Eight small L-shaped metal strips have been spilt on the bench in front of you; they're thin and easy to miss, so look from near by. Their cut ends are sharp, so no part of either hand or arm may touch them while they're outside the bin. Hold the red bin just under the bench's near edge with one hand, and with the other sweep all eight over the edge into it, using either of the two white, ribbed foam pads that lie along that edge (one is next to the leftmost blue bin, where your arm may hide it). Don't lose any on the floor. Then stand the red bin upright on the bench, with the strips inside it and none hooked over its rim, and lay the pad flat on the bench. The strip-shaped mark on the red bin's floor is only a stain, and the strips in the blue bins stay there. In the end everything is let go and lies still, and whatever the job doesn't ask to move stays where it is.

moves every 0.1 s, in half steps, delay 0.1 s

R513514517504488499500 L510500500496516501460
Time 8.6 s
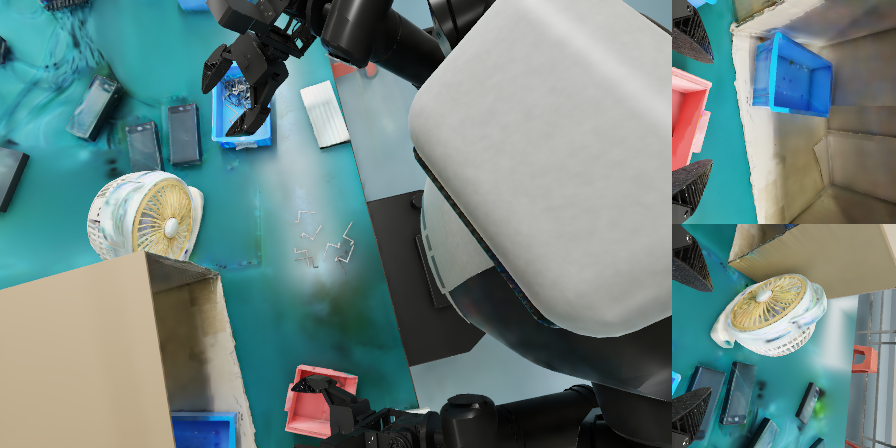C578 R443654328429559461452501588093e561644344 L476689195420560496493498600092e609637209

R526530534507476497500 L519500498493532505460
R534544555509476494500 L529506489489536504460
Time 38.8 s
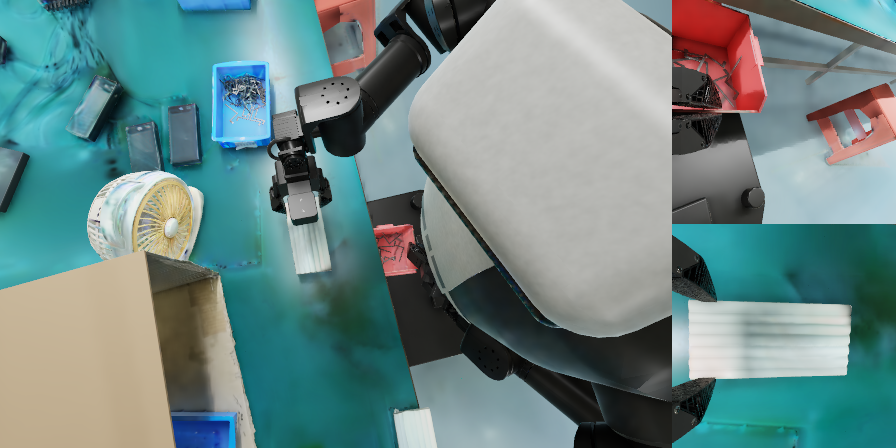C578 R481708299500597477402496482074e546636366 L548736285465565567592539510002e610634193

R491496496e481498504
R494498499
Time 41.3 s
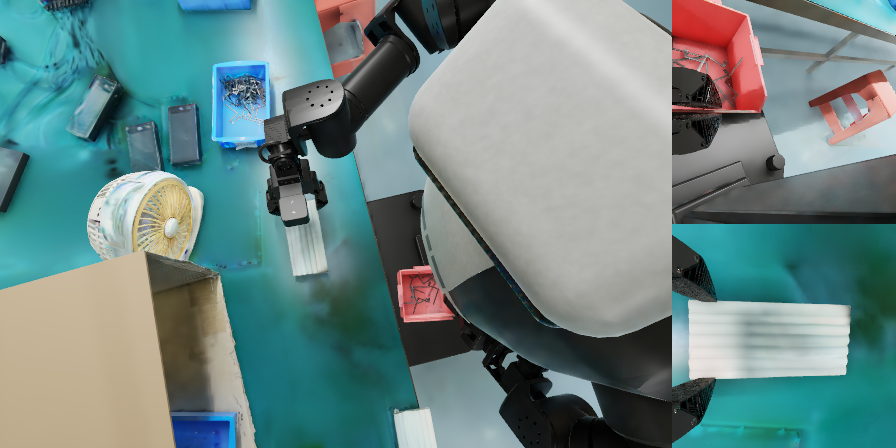C578 R480712299504597476402499482074e542637366 L568727256469565569592539504002e614615168

R500510502 L506434489
R500508500 L505424493
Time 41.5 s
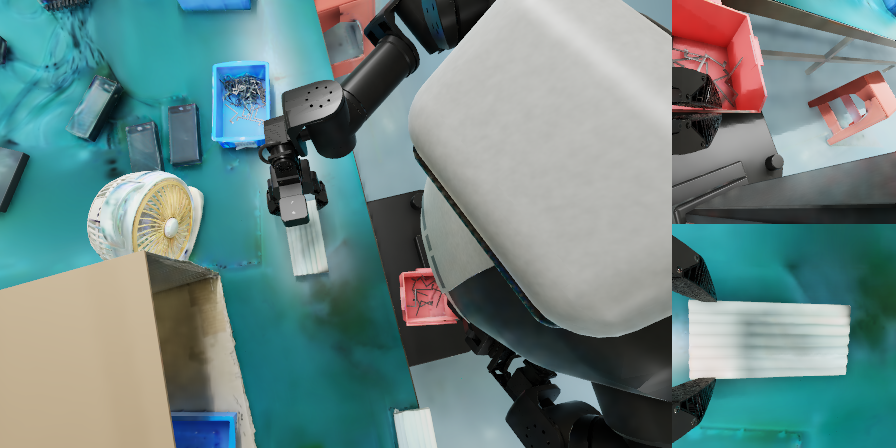C578 R480713299505597476402500482074e542637366 L568722255469565569592539504002e614611165

R500506498 L505454495
R500508498500500498490 L499454494
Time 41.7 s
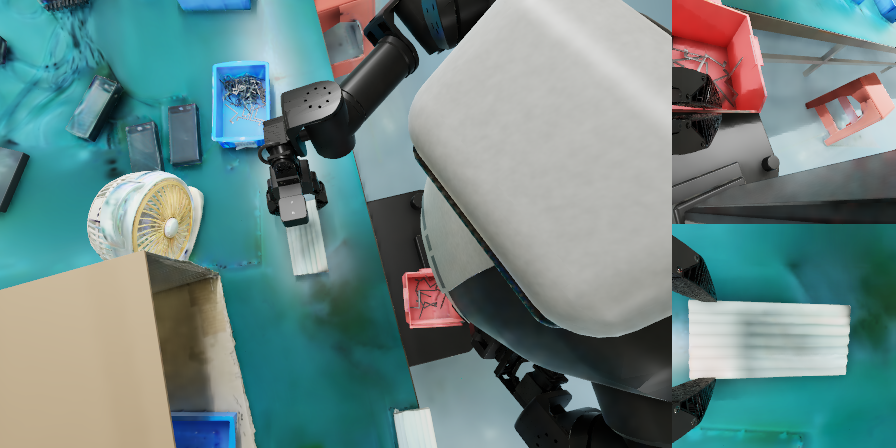C578 R480713299505597476402500482074e542637365 L569715255469565569592539504002e614605161

R500510500 L496442489
R500508500498500498490 L496430491
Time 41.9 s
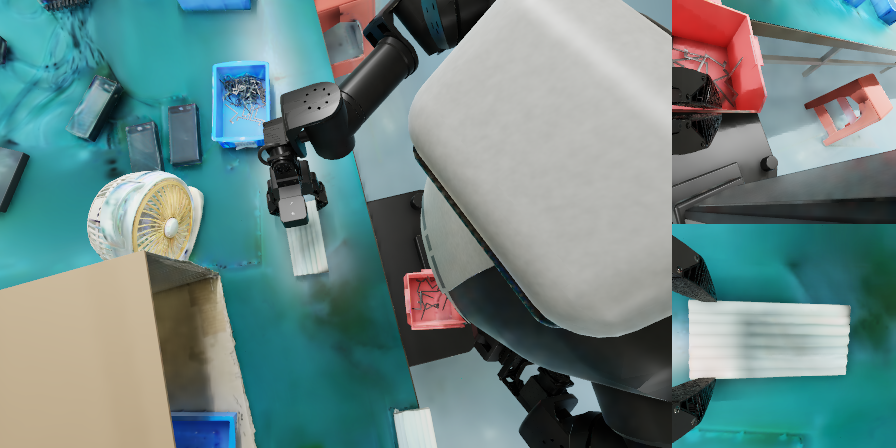C578 R480714299505597476402501482074e542637365 L568711254469566569592539504002e613603159

R500506498 L478440490
R498506502 L458450488
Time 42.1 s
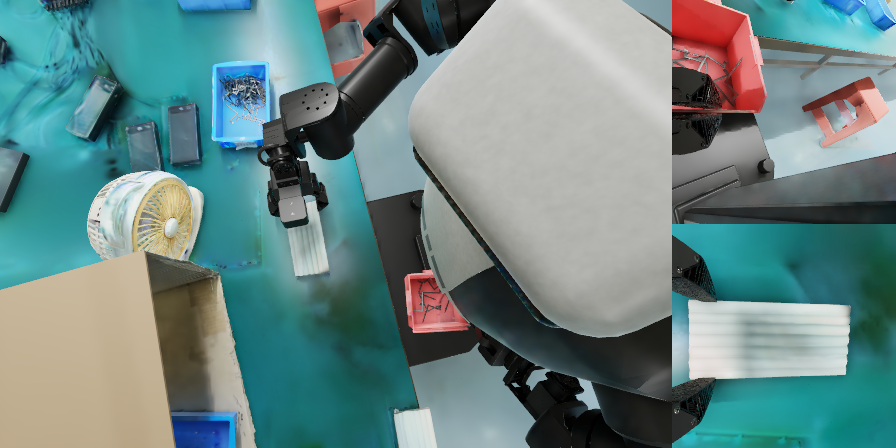C578 R480715299506597475402502481074e542637365 L567704253469565569592538505002e610598155

R498504502 L463470491
L455488491500498500498
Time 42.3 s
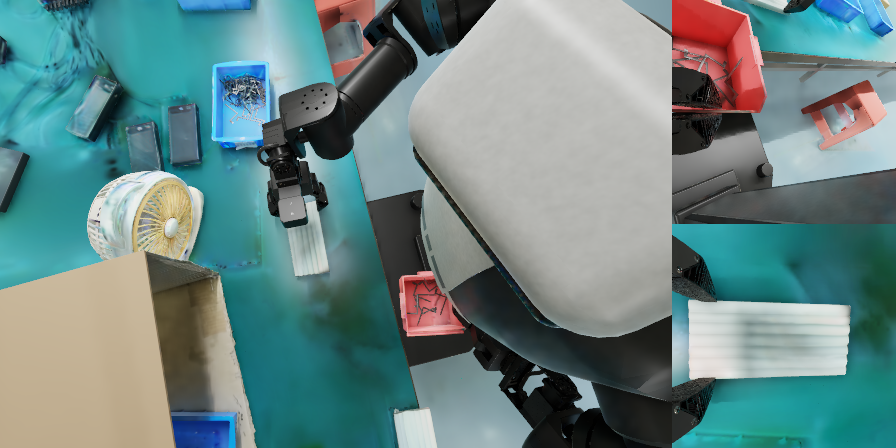C578 R480715299506597475402502481074e542637365 L562699252469565569592539504002e607595152

L441498489
L421498485499496504499
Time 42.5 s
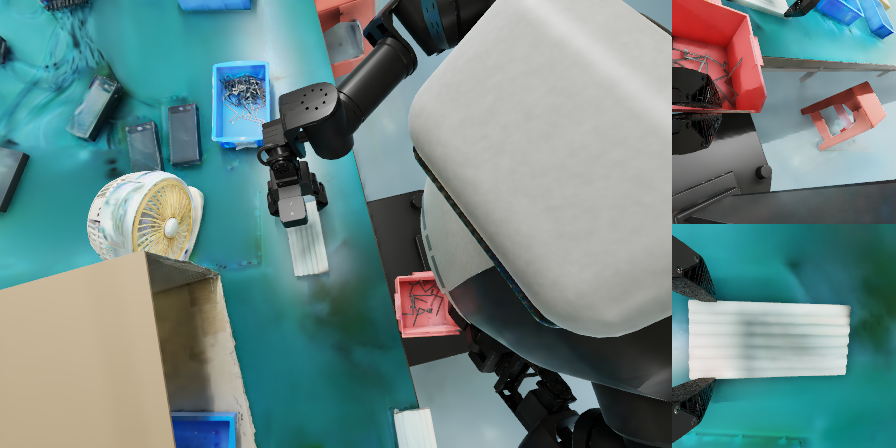C578 R480715299506597475402502481074e542637365 L558699251470566569593537505002e606596151

L419500486
L421500489500496502499
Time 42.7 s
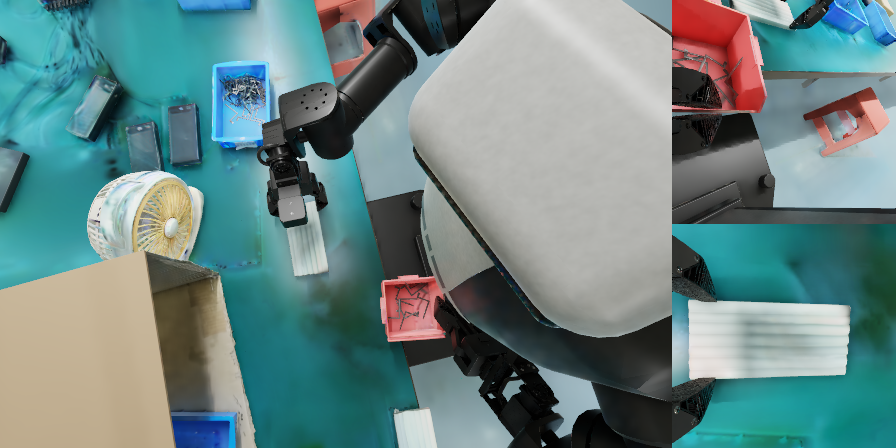C578 R480715299506597475402502482074e542637365 L550699250469565569593537506002e605598152

L417502486
L447502490
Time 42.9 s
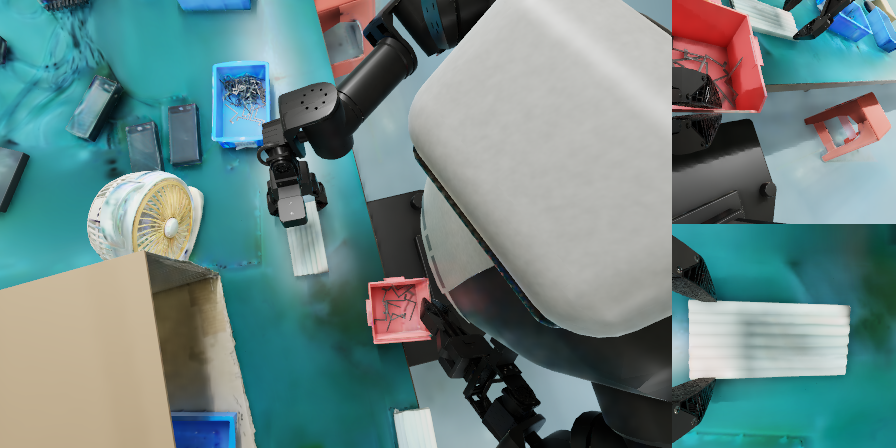C578 R480715299506597475402501482074e542637365 L545699249468565569592537507002e605600152

L445504487500496502498
L441506489
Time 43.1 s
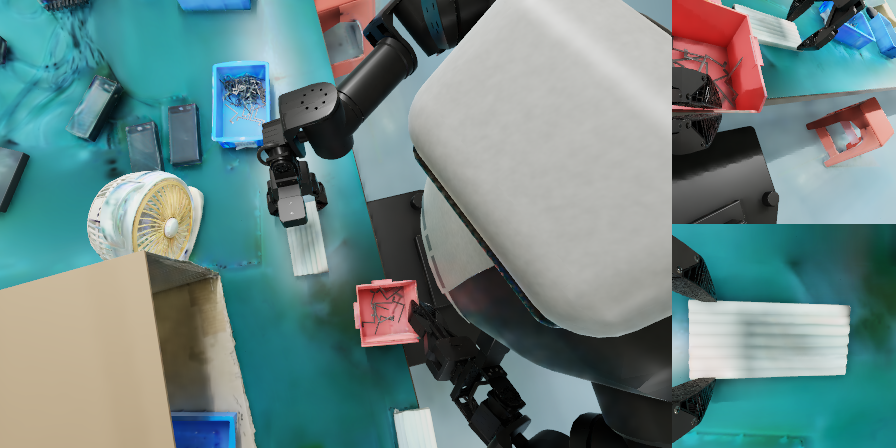C578 R480715299506597475402501482074e542637365 L540699248467565568592538508003e605602153

L429506486498496502498
L455504491
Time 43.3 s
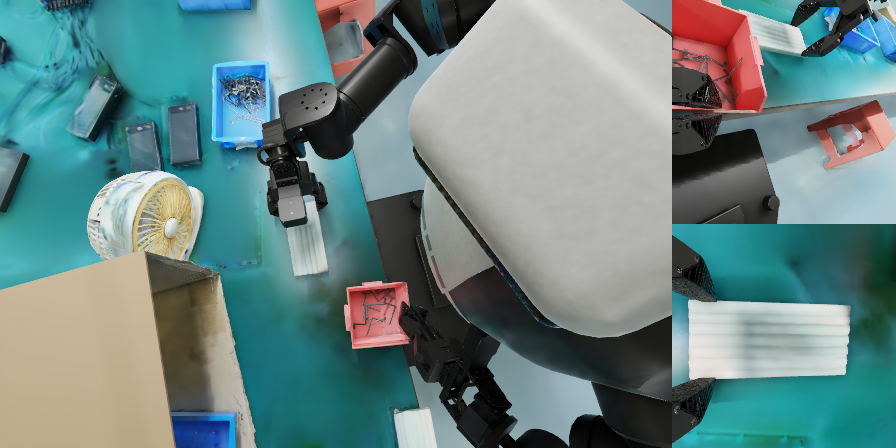C578 R480715299506597475402501482074e542637365 L534700247467566568592537508003e604605154

L465510493
L469516494500498500498
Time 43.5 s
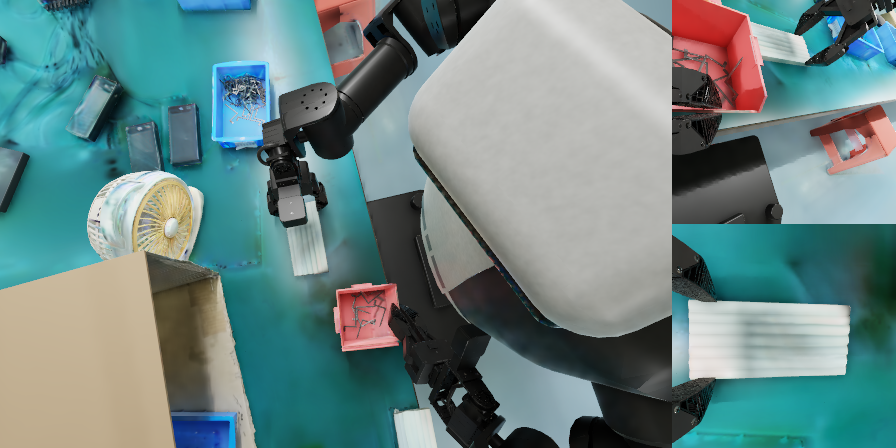C578 R480715299506597475402502482074e542637365 L529701246467566567592538509003e604608155

L467516494
L476512495
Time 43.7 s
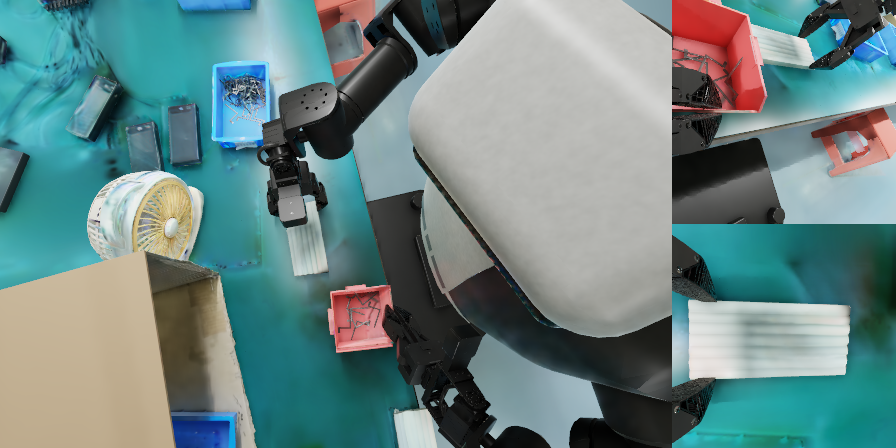C578 R480715299506597475402502482074e542637365 L526702246466566567592538510003e603610156

L484514497
L490516498
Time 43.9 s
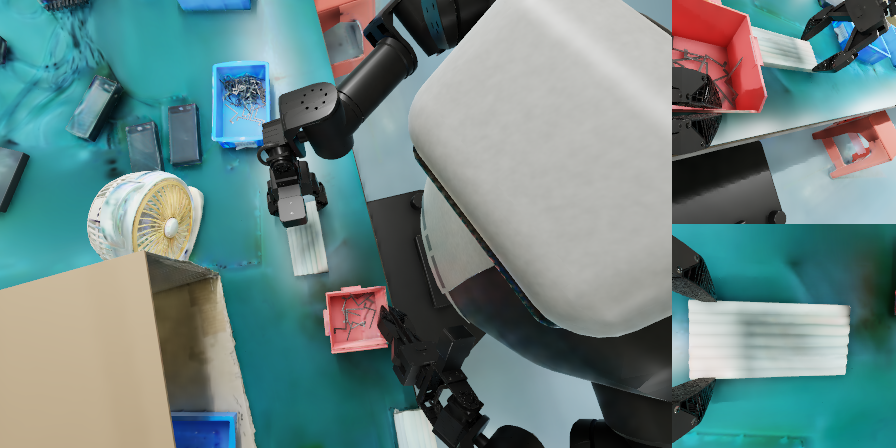C578 R480715299506597475402502482074e542637365 L525703245466566567592538510003e603612157

L492516498
L492514498
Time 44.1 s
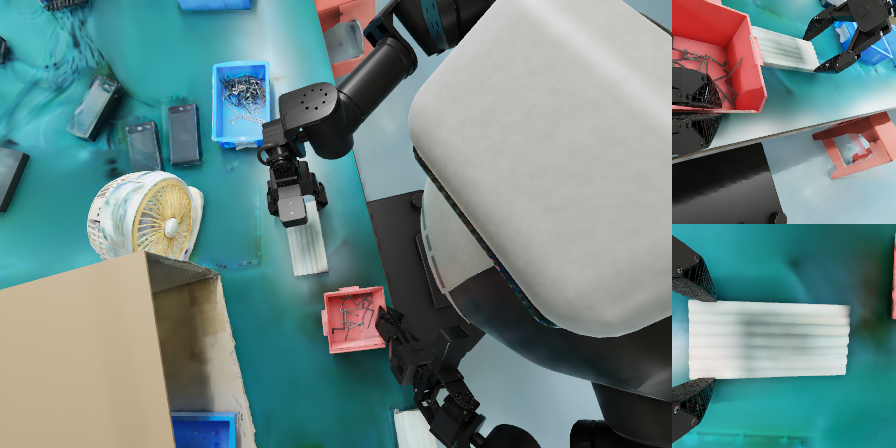C578 R480715299506597475402502482074e542637365 L524704245466566567592538510003e603613158

L494512499
L494512499
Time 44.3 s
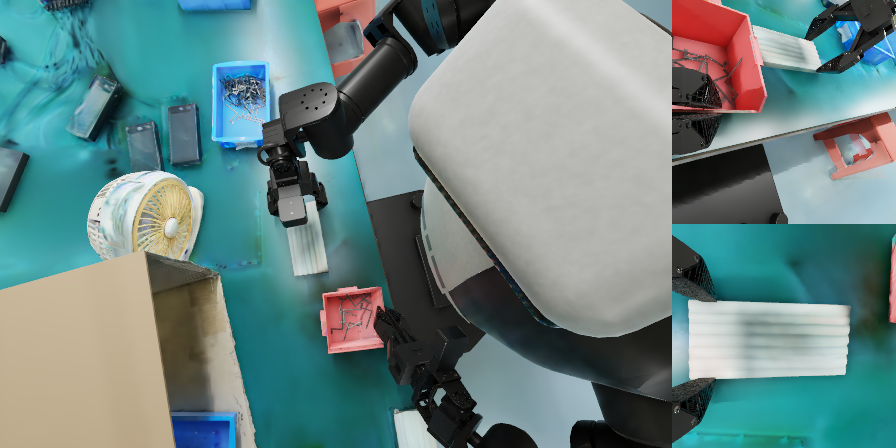C578 R480715299506597475402502482074e542637365 L523706245466566567592538510003e602614158

L494512499
L496510497
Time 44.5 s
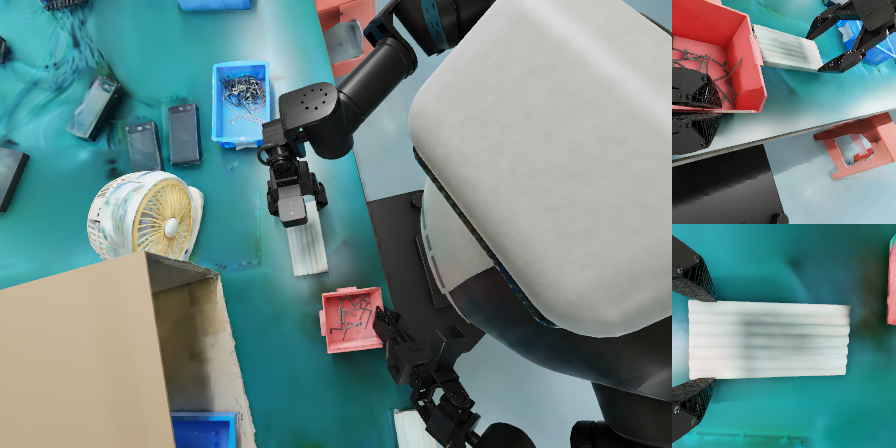C578 R480715299506597475402502482074e542637365 L523706245466566567592538510003e602615159

L498506498
hold
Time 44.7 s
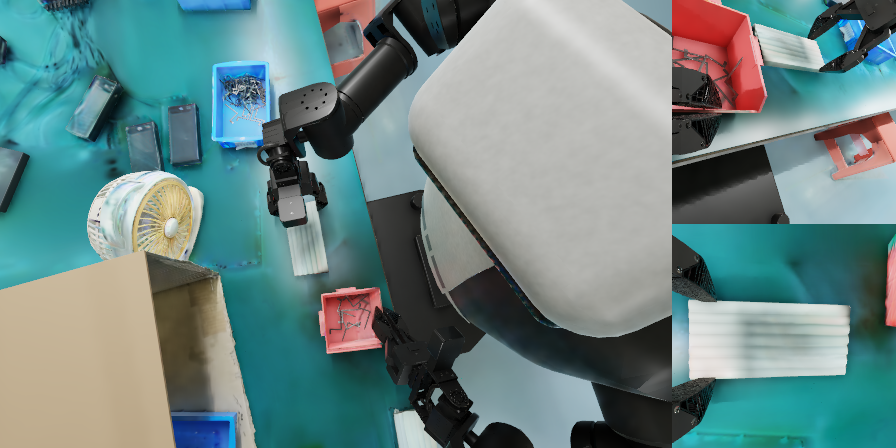C578 R480715299506597475402502482074e542637365 L522707245466566567592538510003e602615159

hold
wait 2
R500500498500500498520 L500500502500500500529
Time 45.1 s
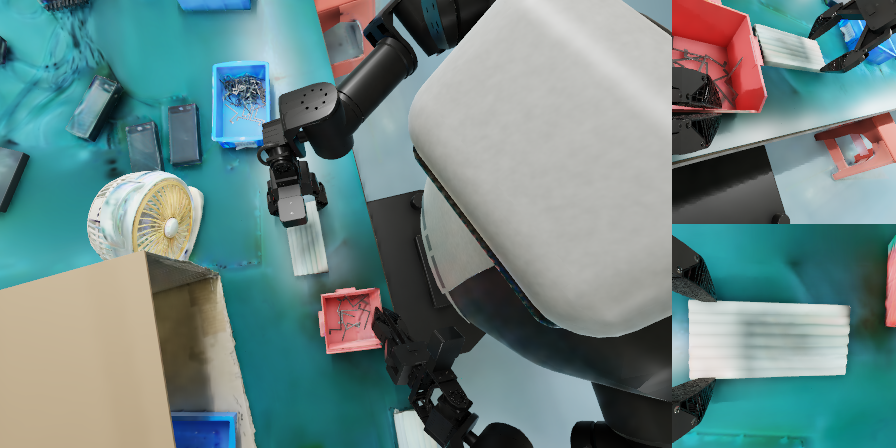C578 R480715299506597475402502482074e542637365 L522707245465566567592538510003e602615159

R500500498500500498520 L500500500500500500529
R498500500500500500517 L500500500500500500523
